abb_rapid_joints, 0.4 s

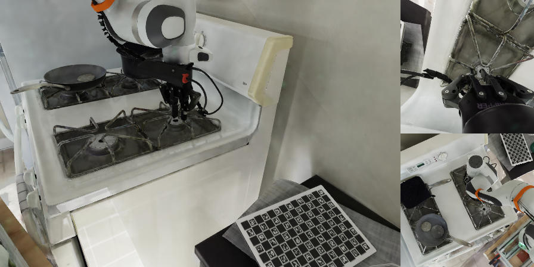R joints 2 17 1 -123 -1 141 -5, 572 26 34, 0 0 -100, -13 99 0, 30. Camera 70 -466 410, 66 53 -53, 65 -76 4
MoveAbsJ [1.7,17.4,0.8,-123.0,-0.9,141.3,-4.5], vmax, fine, tool0;
g_MoveTo 29.9;

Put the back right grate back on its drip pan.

MoveAbsJ [1.9,17.8,0.6,-122.4,-1.4,140.8,-3.9], vmax, fine, tool0;
g_MoveTo 20.2;
